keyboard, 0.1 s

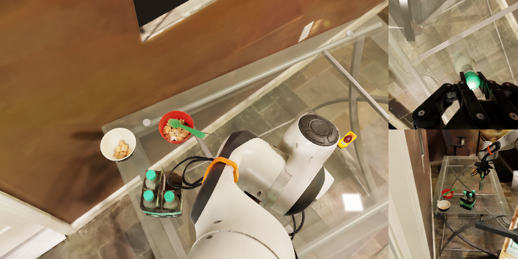R 201 798 230, -3 100 -2, 0 2 100, 26. Camera 958, 0 89 45, 100 1 0

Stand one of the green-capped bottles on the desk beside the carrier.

> x26
